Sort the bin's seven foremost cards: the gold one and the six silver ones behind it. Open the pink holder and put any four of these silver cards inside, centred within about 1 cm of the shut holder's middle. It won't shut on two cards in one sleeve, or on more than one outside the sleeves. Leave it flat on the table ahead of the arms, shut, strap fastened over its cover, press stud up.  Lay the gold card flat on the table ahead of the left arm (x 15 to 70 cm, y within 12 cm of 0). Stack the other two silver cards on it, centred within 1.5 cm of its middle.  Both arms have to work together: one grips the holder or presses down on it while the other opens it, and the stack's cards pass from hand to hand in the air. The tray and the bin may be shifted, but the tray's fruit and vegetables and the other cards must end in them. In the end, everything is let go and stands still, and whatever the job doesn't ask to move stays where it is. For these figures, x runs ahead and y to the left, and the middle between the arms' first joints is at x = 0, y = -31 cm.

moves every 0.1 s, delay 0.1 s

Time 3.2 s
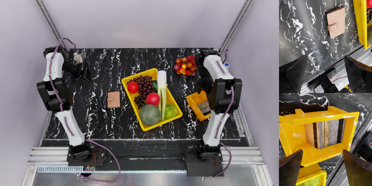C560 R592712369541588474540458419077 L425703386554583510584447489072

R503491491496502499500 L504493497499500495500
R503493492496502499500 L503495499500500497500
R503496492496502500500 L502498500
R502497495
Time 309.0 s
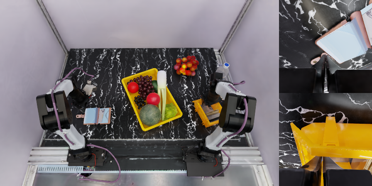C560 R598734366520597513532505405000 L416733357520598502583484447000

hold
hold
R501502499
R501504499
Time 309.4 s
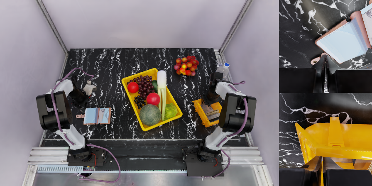C560 R597734367520597514532507406000 L416733357520598502583484447000

R501506498
R501508498
R500508498
R500508499
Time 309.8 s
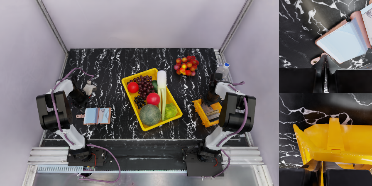C560 R597736367520597514532507405000 L416733357520598502583484447000

R501506500
R501505499
R501505499
R501505499
R501505499
R501505499
R501505499
R501505499
R501505499
R501505499
R501505499
R501505499
R501505499
R501504497
R502503495
R503503493
R503503492
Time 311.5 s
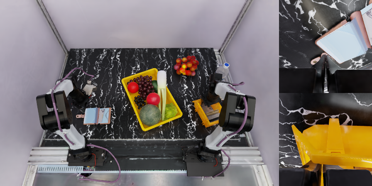C560 R597736367520597514532507406000 L416733357520598502583484447000

R503503490
R504503489
R504503487
R505503486497499499500
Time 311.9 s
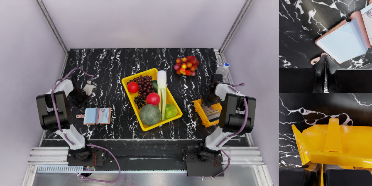C560 R597736367519597516531510406000 L416733357520598502583484447000

R505503486496499499500
R505503486495499498500
R505503486495499498500
R505503486495499498500
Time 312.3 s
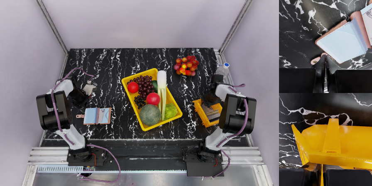C560 R597736367519597518531511406000 L416733357520598502583484447000

R505503486495499498500
R505503486495499498500
R505503486495499498500
R504503487495499498500
R504503488495499498500
R504503488495499498500
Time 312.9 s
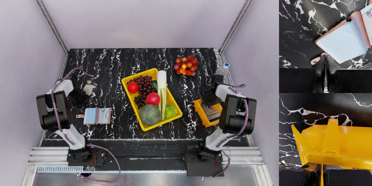C560 R597736367519597518532511406000 L416733357520598502583484447000

R504503488495500498500
R504503489495500498500
R504503489496500498500
R504503489496500498500
R503503489496500499500
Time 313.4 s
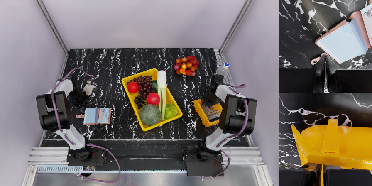C560 R598736367519596518532511406000 L416733357520598502583484447000

R503503490495500499500
R502503491495500499500
R502503491495500499500
R502503491496500499500
R502503491496500499500
R502503491496500499500
R502503491496500499500
R502503491496500499500
R502503491496500499500
R502503492496500499500
R501503492496500499500
R501503492496500499500
R502503490496500499500
R503503488496501499500
R503503487496501499500
R503503485496500499500
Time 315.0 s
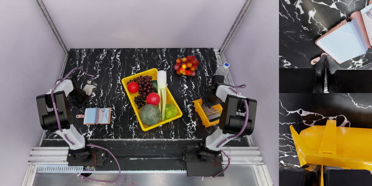C560 R598736366519596518532511406000 L416733357520598502583484447000

R503503486496500499500
R502503487496500499500
R501500488496500499500
R501497489496500499500
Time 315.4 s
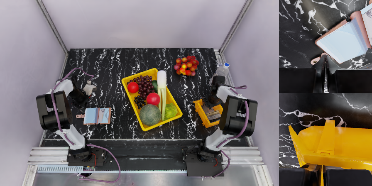C560 R599736365520596518532511406000 L416733357520598502583484447000

R501493488496500499500
R501489488496500499500
R501484488497500500500
R501480491
R501476496
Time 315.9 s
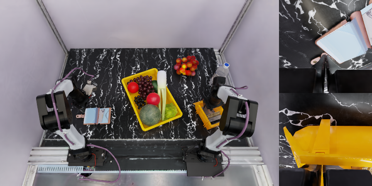C560 R600736360520597511532504405000 L416733357520598502583484447000

R501472502505499499500
R501472507507499499500
R502472512510499499500
R502473517512500500500
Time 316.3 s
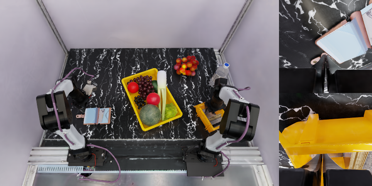C560 R600733353520598503532496405000 L416733357520598502583484447000

R503474520513500500500
R501477523513500500500
R500479525513500500500
R499481528513500500500
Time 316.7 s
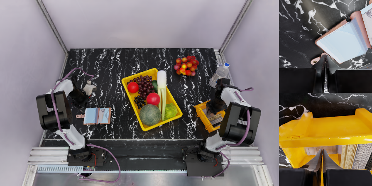C560 R601731350520598503532496405000 L416733357520598502583484447000

R500481529514500499500
R500481530514500499500
R500481531515500499500
R500482529514500499500
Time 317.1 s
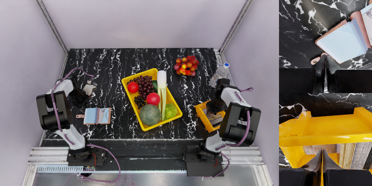C560 R601730350520598503532496405000 L416733357520598502583484447000

R500486525512500500500
R498492518508500501500
R496498510504500502500
R496501504
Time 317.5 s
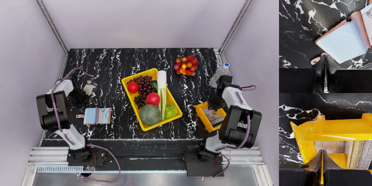C560 R602726356522597513532505405000 L416733357520598502583484447000

R497502501
R499502500
R500502499
R500502498
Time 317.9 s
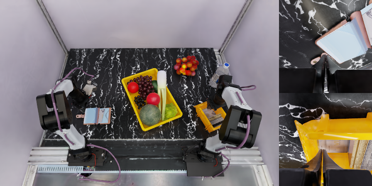C560 R601726357520597514532507406000 L416733357520598502583484447000

R500502498
R500502498
R500502498
R500502498
R500502498
R500502498
R500502498
R498506501502499501500
R497511504505497502500
R494517509509494504500
R491522511512492505500
R491517513510492504500
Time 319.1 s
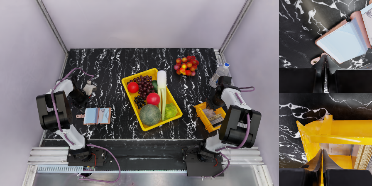C560 R600729358518597519533512406000 L416733357520598502583484447000

R492509516508494502500
R494503518506495501500
R494503515503495500500
R493502514502496500500
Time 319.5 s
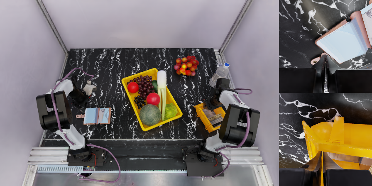C560 R598732362515596525537518409000 L416733357520598502583484447000

R493499516503496500500
R494496519504497500500
R495495520504498500500
R494496521504498500500
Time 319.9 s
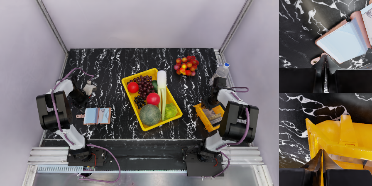C560 R595734364514596524540517410000 L416733357520598502583484447000

R494497522504498500500
R493497522504499500500
R494497523504499500500
R493497524505499500500
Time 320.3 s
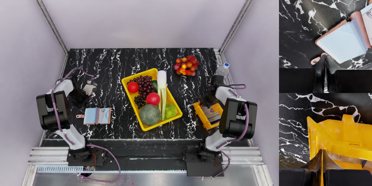C560 R593734367513596524542516411000 L416733357520598502583484447000

R494497523505499500500
R494497523505499500500
R494496524505499500500
R496496521505500500500
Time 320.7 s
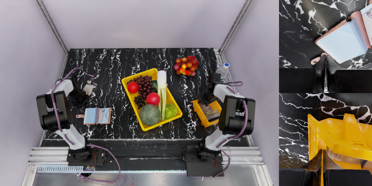C560 R592734370513596524544516412000 L416733357520598502583484447000

R497496517505500501500
R499496513505501501500
R499496512504501501500
R502496508504501500500
R504496504504500500500
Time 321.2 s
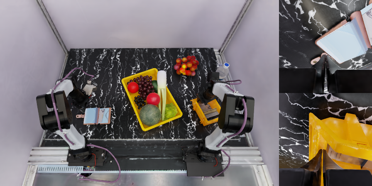C560 R591734372513596524544517412000 L416733357520598502583484447000

R506496500504500500500
R508496496504500500500
R507497496504500500500
R506497496504500500500
R504496496503499500500
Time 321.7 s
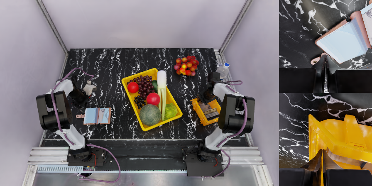C560 R591734372512596526543518412000 L416733357520598502583484447000

R503497495
R503497495
R503497495
R503497496
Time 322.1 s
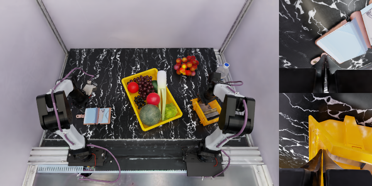C560 R592734372512595527543520412000 L416733357520598502583484447000

R502498497
R501501497
R500502497
R500502498
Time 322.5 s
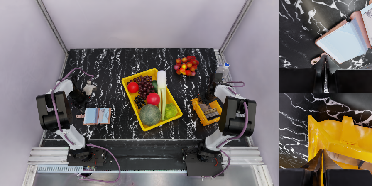C560 R592733371512595529544521413000 L416733357520598502583484447000

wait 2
R501501499498502499500
R502501498496505498500
R504502497493507497500
R505502496491509496500
R506502498491510496500
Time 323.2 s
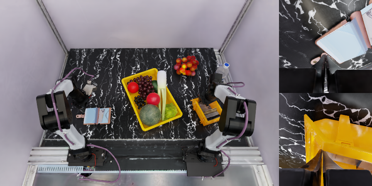C560 R593734370513596526542519411000 L416733357520598502583484447000

R507503498491510496500
R505503497491509496500
R504503497491508496500
R503502498493506496500
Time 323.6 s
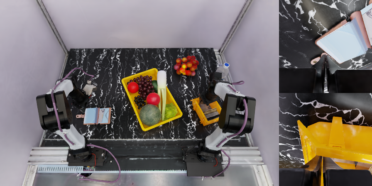C560 R594734370516597519536512407000 L416733357520598502583484447000

R502501499495504496500
R502501500496503497500
R501501501497502497500
R501500502497502497500
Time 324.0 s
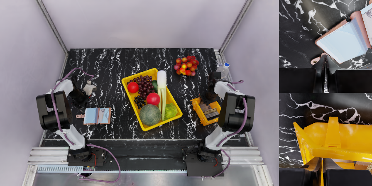C560 R595734369518597516533509406000 L416733357520598502583484447000

R501501502498501498500
hold
hold
hold
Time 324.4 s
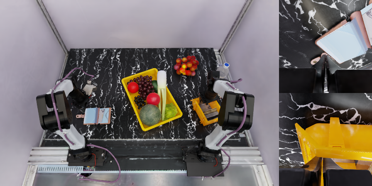C560 R595734369520597514532507406000 L416733357520598502583484447000

hold
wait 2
R501499497497500499514
R502499494495500498508
R503499491492500497510
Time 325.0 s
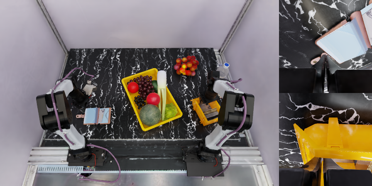C560 R595734369521597513532505405005 L416733357520598502583484447000

R503499488491500497500
R503500486490500497509
R503500484489500497507
R502501485490500497509
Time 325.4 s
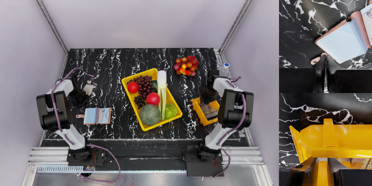C560 R596734367523597506532498405014 L416733357520598502583484447000

R501502486491499497505
R500502489493499498500
R500501492495500499500
R500500495
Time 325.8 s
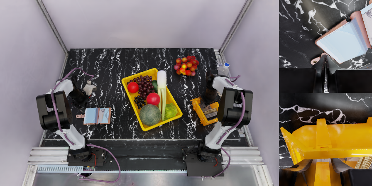C560 R597734365525597499532491406020 L416733357520598502583484447000

R500500496
R500500496
R500500497
R500500497
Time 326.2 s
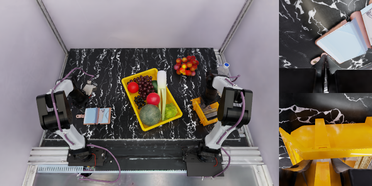C560 R597734365526597498532489406020 L416733357520598502583484447000

hold
hold
hold
hold
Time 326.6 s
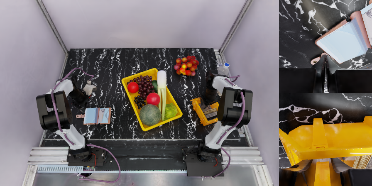C560 R597734364526597497532488406020 L416733357520598502583484447000

hold
R499502500
R499503500
R499504500
R500505500
R500506500
R500507500
R500506500
R500506499
R500505499
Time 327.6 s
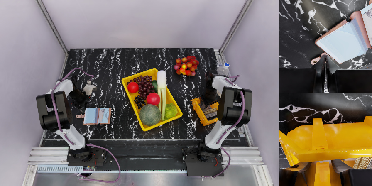C560 R597735364526597496532488406020 L416733357520598502583484447000

R500505499
R500505499
R500505499
R500505499
R499504498
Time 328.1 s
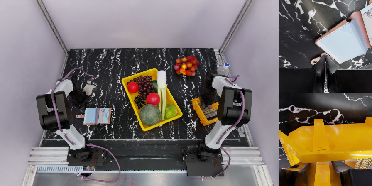C560 R597735364526597497532488406020 L416733357520598502583484447000

R499503497
R499503497
R499503497
R499503497
R499502497
R499502497
R499502497
R499502498499500500496
R500502498
R499501498499500500492
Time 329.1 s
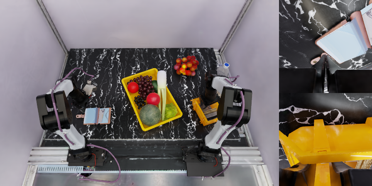C560 R597735364526596497532488406019 L416733357520598502583484447000

R499501499500500500495
R500501498500500500495
R501502495
R502502492500500501506
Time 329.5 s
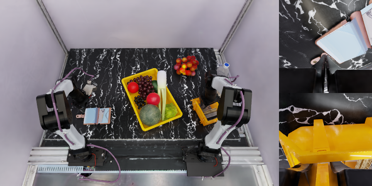C560 R597735364527596497532488406016 L416733357520598502583484447000

R503502489
R503502487
R503502485
R503502485497500501500
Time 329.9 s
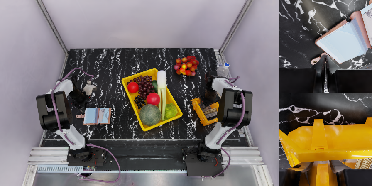C560 R597735364527596500532491406016 L416733357520598502583484447000

R503502485496500501500
R503499485495500501500
R504496484495500501500
R504493483494500501500
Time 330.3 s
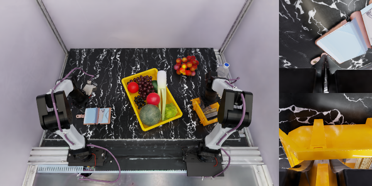C560 R597735364527596502532493405015 L416733357520598502583484447000

R504489482493500501500
R504485481491500500500
R505481480488500499500
R505478479486500498500
R506476482486500497500
R507478483486500496500
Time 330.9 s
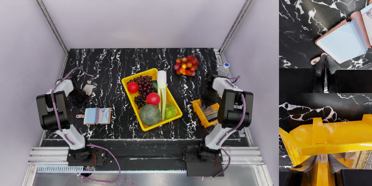C560 R597733362528596496532487406013 L416733357520598502583484447000

R506480482485500496500
R506482485486500496514
R505482488488500496500
R505485489491500497496
